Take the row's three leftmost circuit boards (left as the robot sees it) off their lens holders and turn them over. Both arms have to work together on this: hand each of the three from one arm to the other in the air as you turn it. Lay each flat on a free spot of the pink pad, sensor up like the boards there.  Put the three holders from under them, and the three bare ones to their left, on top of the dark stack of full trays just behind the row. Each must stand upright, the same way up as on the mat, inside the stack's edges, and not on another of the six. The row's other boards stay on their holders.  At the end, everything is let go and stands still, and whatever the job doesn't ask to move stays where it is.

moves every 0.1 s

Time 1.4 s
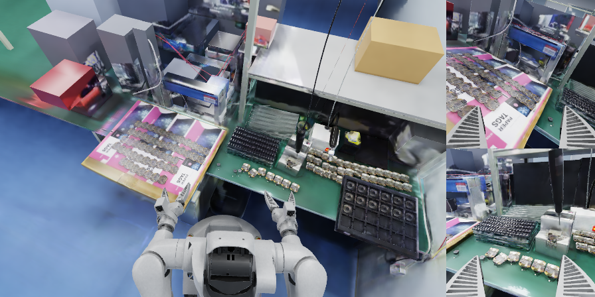C556 R575779377500538593600503499119e553737217 L450776381504533594594466508119e460736217

R497503504499497500460
R495505509499493499460
R490509518498487498466
R486513524497482498492
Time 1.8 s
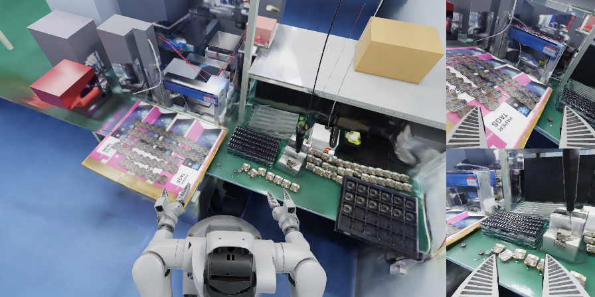C556 R573783381489541591599501511069e560746223 L450776381504533594594466508119e460736217

R483514530497479497500
R482514533497478497500
R483515534497477496500
R484514534497477496500
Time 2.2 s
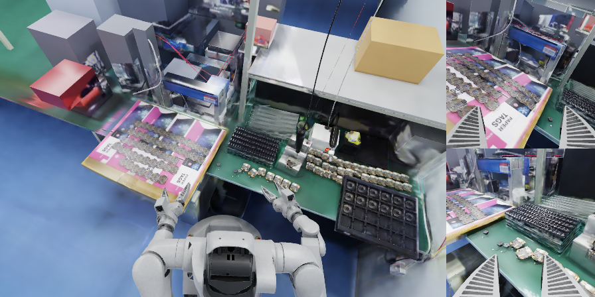C556 R565790392464547580591500541067e582763243 L450776381504533594594466508119e460736217

R485514534497477496500
R487514534497477496500
R486514534497477496500
R486513535498477496500
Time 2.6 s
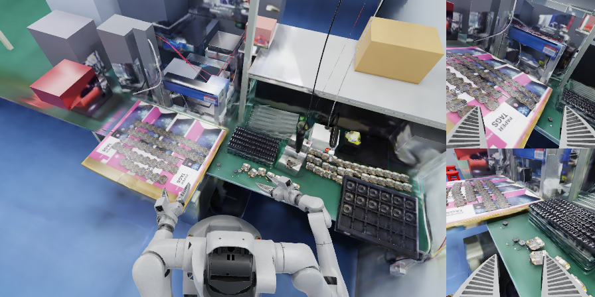C556 R559798403442553562573500568067e602766269 L450776381504533594594466508119e460736217

R487513537497478493500
R488513539496479491500
R492510541494484486500
R495507543494488483500
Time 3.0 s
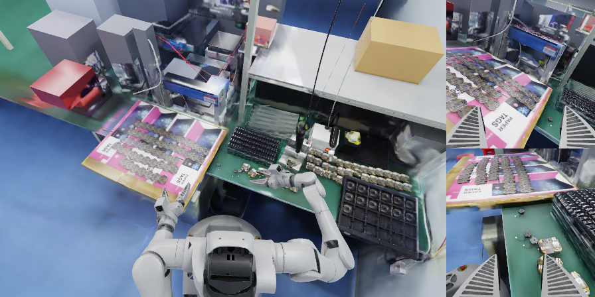C556 R551809413436567537551501586067e612761299 L450776381504533594594466508119e460736217

R496503542494492481500
R496500541494495479500
R493498540494496479500e484465577
R491497540494496480500e476461576
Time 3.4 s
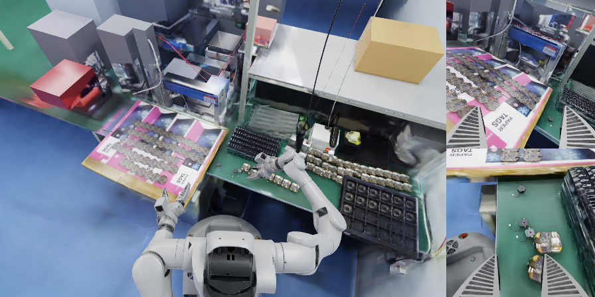C556 R548817423455587520542501591067e607751328 L450776381504533594594466508119e460736217

R494495543495496480500
R489494542494496480500
R486495535495496483500
R485494530496496486500e448462543
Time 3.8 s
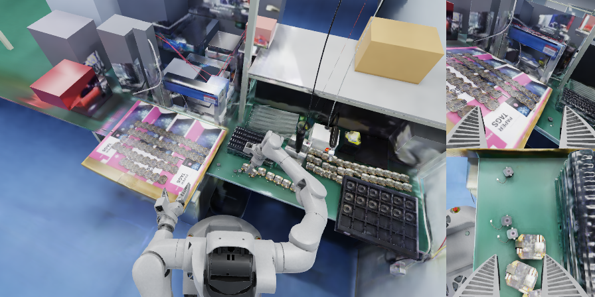C556 R546820434479598507537501593067e591738351 L450776381504533594594466508119e460736217

R489497521497497490500e460469530
R492492520499498493500
R495494512500499497500
R496497504
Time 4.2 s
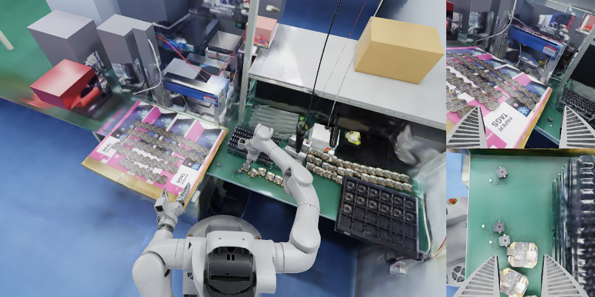C556 R543819439487599504535500594067e579731358 L450776381504533594594466508119e460736217

hold
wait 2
R500509501
R500519502
R500525501 Le480497497
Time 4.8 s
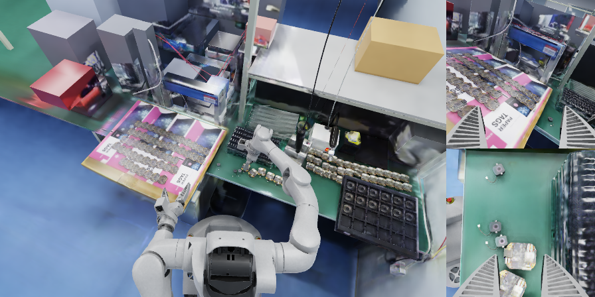C556 R543823440488599505535500594067e578732358 L449776381504533594594466508119e459736217

R499526499 Le473496496
R498521499e495502499
R498518498e497500500
R500506502 Le481497498
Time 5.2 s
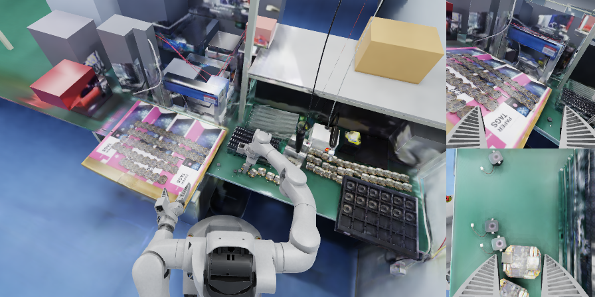C556 R543831440487599504535500594067e575733358 L450776381504533594594466508119e454735216

R499501502 Le480497498
hold
hold
R500500500500499500477
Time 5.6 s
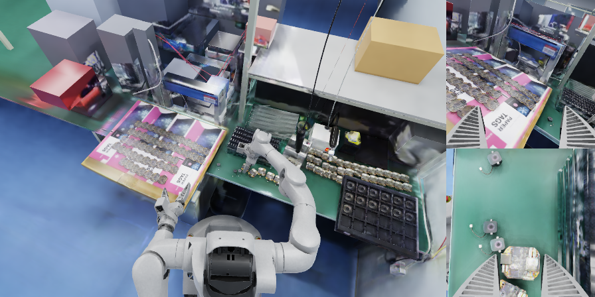C556 R543831440487599505534500594062e575733358 L450776381504533594594466508119e451734216

R500500500500499500477
R500500500500500500489
R500500499500500500490
R501500499500500500490
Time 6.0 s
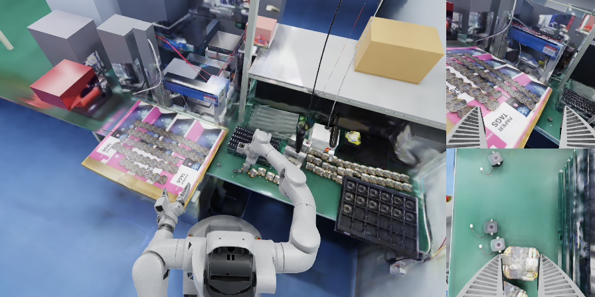C556 R543831440487599505534500594055e575733358 L450776381504533594594466508119e450734216

R501501500500500500490
R500493500 L504501503500502497500
R499486499 L508502506500504494500
R497472496501500505490 L516504511499508489500e479521514
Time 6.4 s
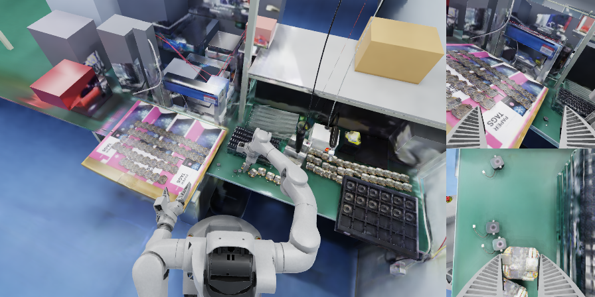C556 R542827440486599505534500594055e579732358 L451776382510533594591460505119e448738218

R495464494503500509490 L522505516499511485500e472530522
R495463492505500514490 L527506519499514483460
R494470489506500518490e558503478 L528506521499515481460
R496479488505500519490e553508472 L528505522499515481462
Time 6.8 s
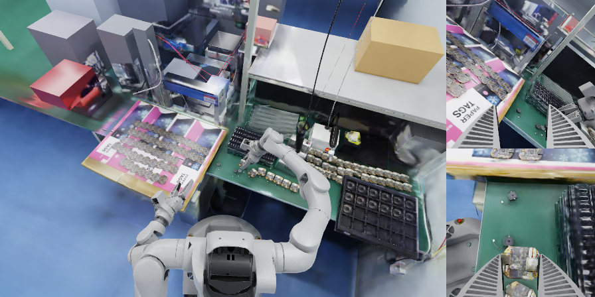C556 R537813437465593512533501594055e597732352 L461779388534530589578438491072e439750230

R498481493506500519490 L528504523499515482487
R496486494506500519490 L527504522499515482494
R496491493506499519490 L526504522500515481500
R496493493506499520490 L526505521500515481500
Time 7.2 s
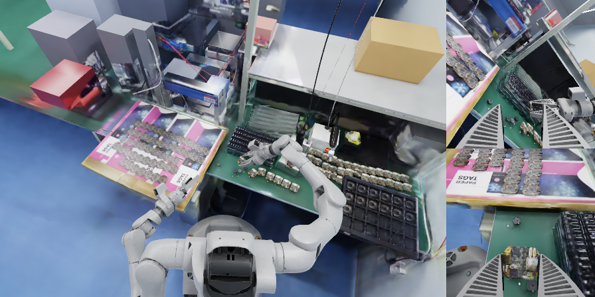C556 R534805436441578520532500595055e609738340 L472782396558519579555419479061e429762248

R496493494506499520490 L528505521499515481500
R496493494505500519490 L527504520499515481500
R495492495505500519490 L526503520499515481500e471507555
R495491496506499520490 L527504522498515481500e472503560
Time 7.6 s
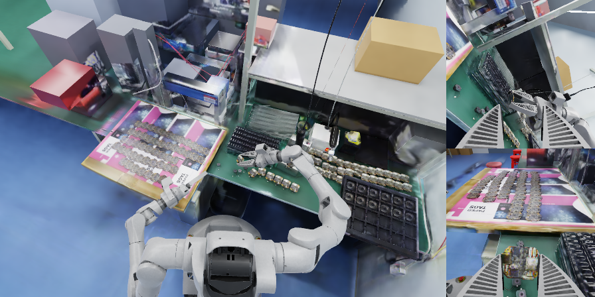C556 R531800435422557526531500595055e613744331 L483784403576502565525407473061e420766269

R494491495506499520490 L525506525497514482500
R493490495506500520490 L530506531494513483500
R492489495506499520490 L537508534491514484500
R492490495506499519490e473525496 L544507538488513486500
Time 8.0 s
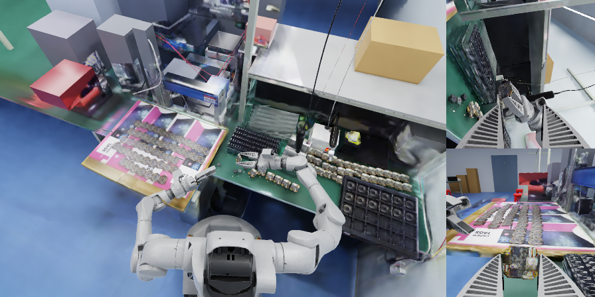C556 R528794434409531529530500595055e608752327 L497788413586489550497402482061e418767297

R491489497506500519490 L546507542486512488500
R491493495504499517490 L544504538487510491500e510482577
R493493496504499514490 L538501534489508493500e510475571
R495492500504500510490 L523500526492505496500
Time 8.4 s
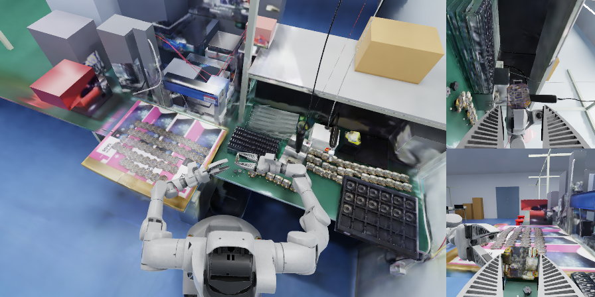C556 R526792433405509529529500596055e596759328 L514792425590487541485401502061e422761324

R496492501503500507490 L515497521495503497500
R498494502502500504490 L511498509498503498500
R499495502 L506498502
R500495502e505498500 L502498500
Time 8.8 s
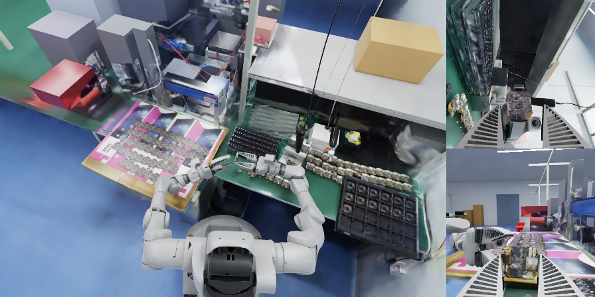C556 R524791433404504529529500596055e592760331 L517792429591486540482402505061e425757333

R501495501e506498499
R502496502
R501497502
R499502498
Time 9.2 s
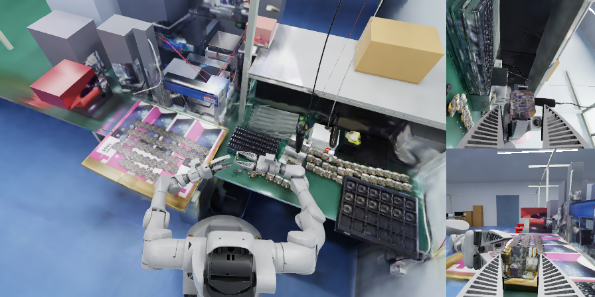C556 R525790433405504530530499596055e592759331 L517792429591486540482402506061e425757333

hold
hold
hold
hold
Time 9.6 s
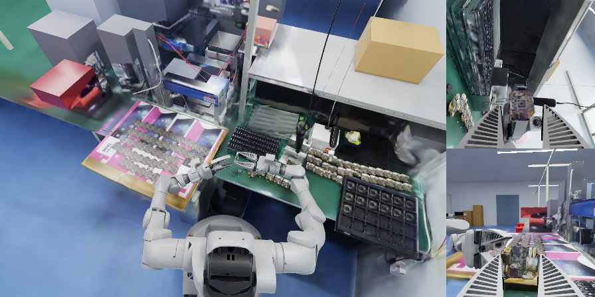C556 R525790433405504530530500596055e593759331 L517792429591486540483402505061e425757334

hold
L508499503
L516497506
L519497509
L518496511
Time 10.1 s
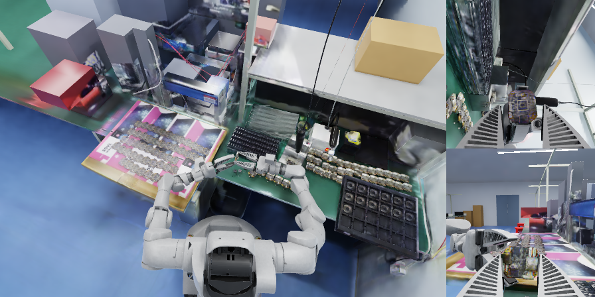C556 R525790433405504530530499596055e593759331 L523791430591487538483402505061e428757335

L514497510
L512498508
L506499506
L501500503
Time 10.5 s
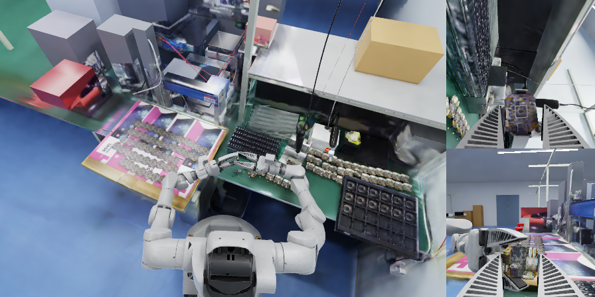C556 R525790433405504529529499596055e593759331 L527790432591486538483402505061e430757337

L498502502
L498501502
L498501502500499500473
L498501502500499500473
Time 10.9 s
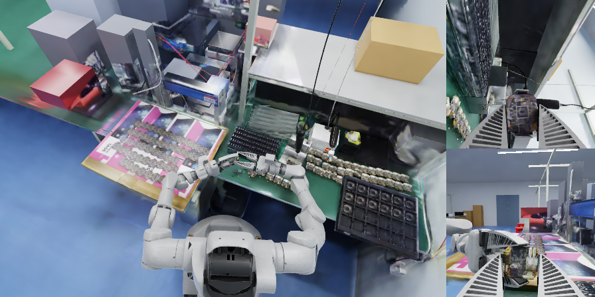C556 R525790433405504529529499596055e593759331 L527790433591486539483402505046e430757337

L498500502500499500487
L498500502500499500489
L499500502500499500489
L499500502500499500489
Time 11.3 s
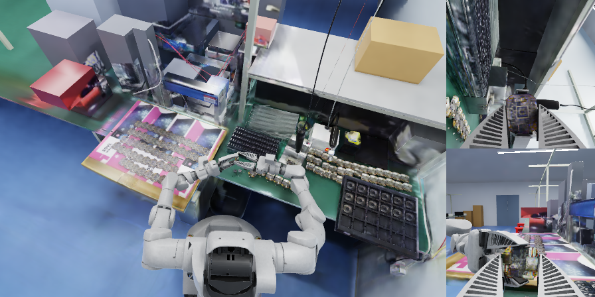C556 R525790433405504529529499596055e593759331 L527790433591486539483402506046e430757337

L499500501e497497502
Le496497502
L497501501
hold
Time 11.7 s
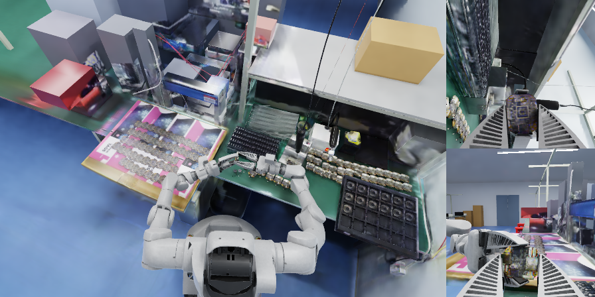C556 R525790433404504529529499596055e593759331 L527790433591486539483402505046e429756337

hold
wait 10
R500501500500500500514
R500501500500500500512
R501500500499500500509
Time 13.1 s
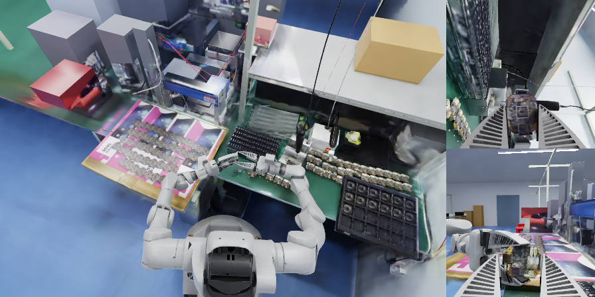C556 R525790433404504529529499596064e593759331 L527790433591486540483402505046e429756337

hold
hold
hold
R506501499 L491501496
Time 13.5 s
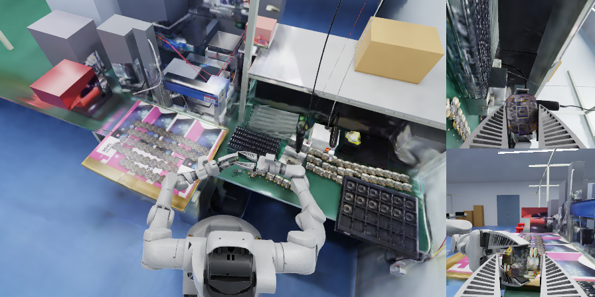C556 R525790433404504529529500596064e594759330 L526790433591486540483402505046e428756337

R511500498 L482503492
R519502495500501497500 L473505494503501509490
R524503494500501494500 L467507499505502517490
R519508496498501488500 L464507504507501521490
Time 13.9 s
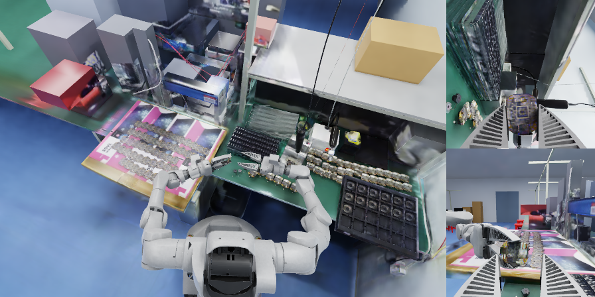C556 R531790432405509530530498595064e600757327 L515794433592499539499400501046e421755333

R511511499497501484500 L465509505508501523490
R507512497497500482466 L466509505508502523490e473483493
R507513497497500481466e534476492 L465509506508502523490e473480496
R507511499498501481481e529475496 L462508510509501524490
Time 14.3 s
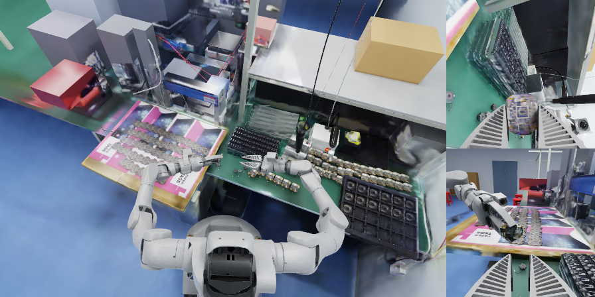C556 R534795431411533531531496595027e613751323 L501799436589524539530405490046e412749330

R508508502499501481500 L464506510509501524490
R507509501498500482500 L466508507509501525490
R506508501498500482500 L466508505508501524490
R506507502498501482500 L469511499508502524490e481484491
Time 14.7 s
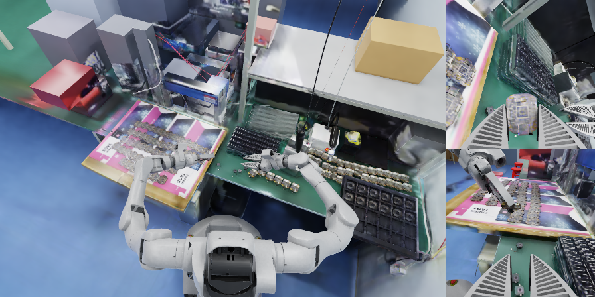C556 R536799432422555530530491595028e619743324 L488802440577547543559422479046e405745328

R506507502498501482500 L470512496508502524490e481484489
R507510503497501482500 L471510492508501524490
R507511505497501482500 L475511488508501524490
R507515508495501483500 L479512483508502524490
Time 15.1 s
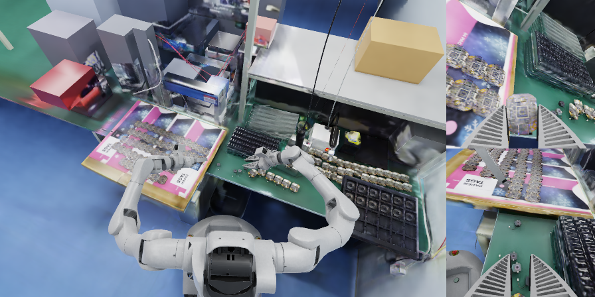C556 R539806432439574527529490595028e618739330 L476807437559565548581449470046e399741322

R507518510494500484500 L479514481508502524490e487492481
R507520513493500486500 L478513481508501524490e487490482
R507520515492501488500 L479513480507501523490
R506518515493501491500 L484511482506502520490
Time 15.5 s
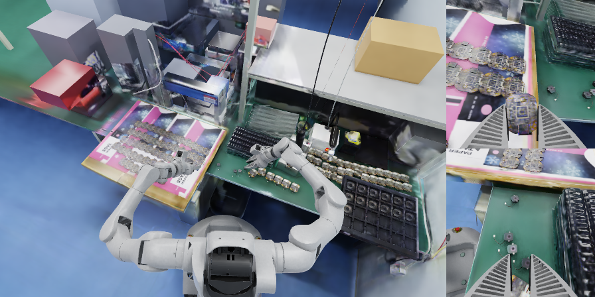C556 R543816436454587518528495596028e609737341 L466812431536574556592481466046e395739316

R505516514494500493500 L486511484505502518490
R503512510495500495500 L490508488504502513490
R501508508496500496500 L493506490503502510490
R500503504 L497504494501501505490
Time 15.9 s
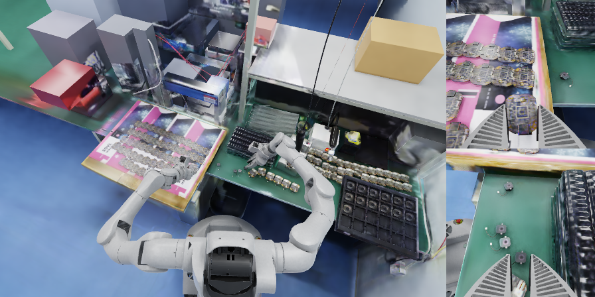C556 R545821439460591512529500596028e600735348 L462814428525576560593498464046e394738313

R499500502 L501501496e498496500
L501501498e498495501
hold
L501498500
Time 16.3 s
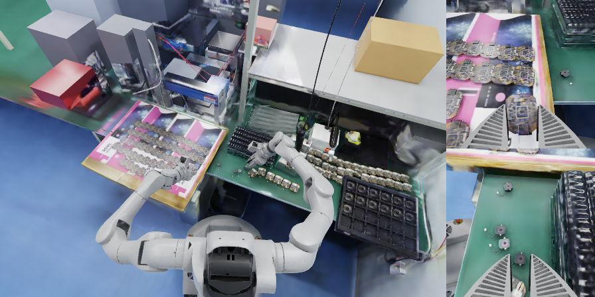C556 R545821440460591512529500596028e599735349 L462815428524577560593499464046e393737313

L502499499
L502499499
hold
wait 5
R498508500 L500505500
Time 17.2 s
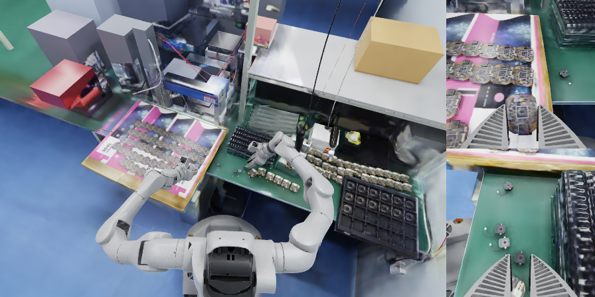C556 R545821440460591512528500596028e599735349 L462815427524576560593499464046e393738313

R497516500501499501500 L500511500
R496522499 L500515500
R496524498500499500500 L498516500
R496520499 L498514500
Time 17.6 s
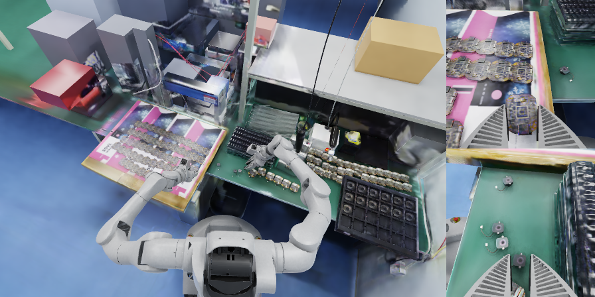C556 R544828440460591512527500596028e597738349 L463819427525576560593499463045e394738313

R496515499 L498512500
R498509499 L498508501
R499505499 L498505501
R500503499 L498503501
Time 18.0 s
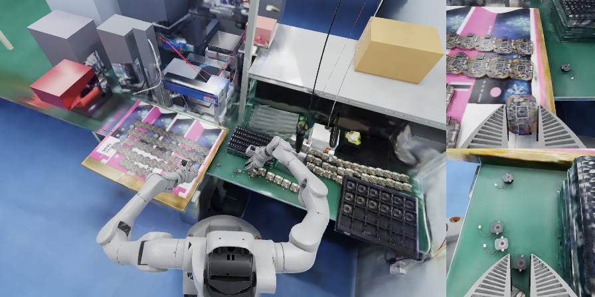C556 R543830440459591512527500596028e595739349 L463821427525576560593499463045e394739313

R500503499 L498502501
R500503499500500500481 L498502501501499501514
R500503499500500500481 L499501501501500501509
R500502500500500500490 L500501499500500500507
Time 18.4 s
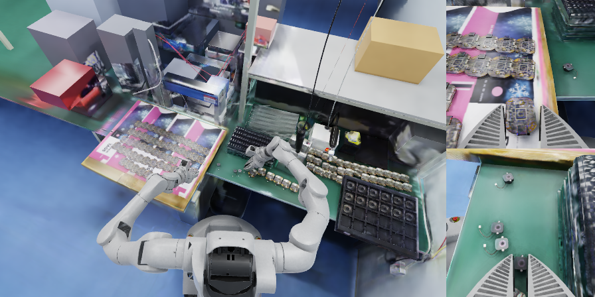C556 R543830440459591512527500596019e595739349 L462822427524576560593500464054e394739313

R500501500500500500491
R501501500499500500491
hold
R501491500 L499490497
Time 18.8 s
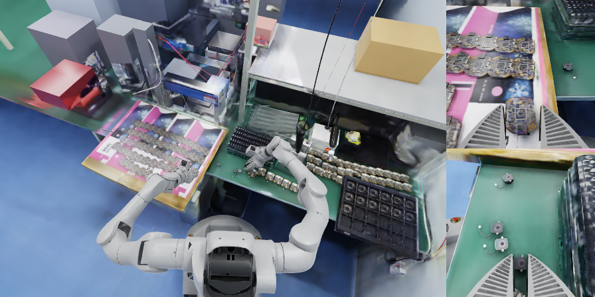C556 R543830440459591511527500596019e595738349 L462821427524576560593499464054e394739313

R501482500 L499480494
R504465507501507500490 L509476497500497501500
R506453513501514500490 L520475502499493501500
R509449519500521500490 L534482511500490499500
